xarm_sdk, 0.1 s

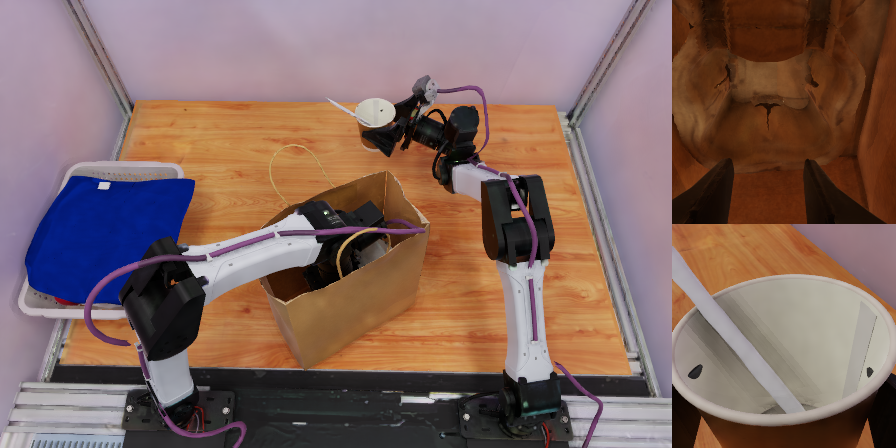R 586 -56 146, 43 90 10, 90 -42 -10, 79. L 188 43 94, 3 -11 -99, -85 -53 3, 35. Camera -162 11 959, 51 2 -86, 2 -100 0
right.set_servo_cartesian([585.7, -56.0, 146.1, -46.7, -81.7, -68.5])
right.set_gripper_position(782)
left.set_servo_cartesian([187.9, 42.7, 94.5, 178.4, -6.2, -57.8])
left.set_gripper_position(348)

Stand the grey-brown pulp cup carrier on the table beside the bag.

right.set_servo_cartesian([585.7, -56.0, 146.1, -46.7, -81.7, -68.6])
right.set_gripper_position(775)
left.set_servo_cartesian([188.6, 42.4, 92.5, 178.4, -6.2, -57.8])
left.set_gripper_position(354)
